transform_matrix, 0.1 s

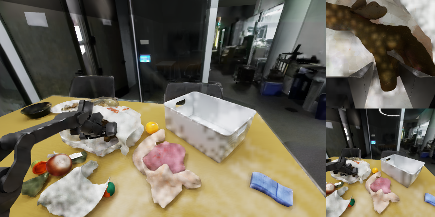R 532 169 39, 64 1 -77, 28 -93 22, 44. Camera 118 -322 480, 82 33 -46, 36 -93 -3
matrix: 0.711 0.285 0.643 0.532 0.360 -0.933 0.015 0.169 0.604 0.221 -0.766 0.039; gripper: 0.044

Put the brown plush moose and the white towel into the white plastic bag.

matrix: 0.709 0.285 0.645 0.523 0.362 -0.932 0.015 0.168 0.605 0.223 -0.764 0.051
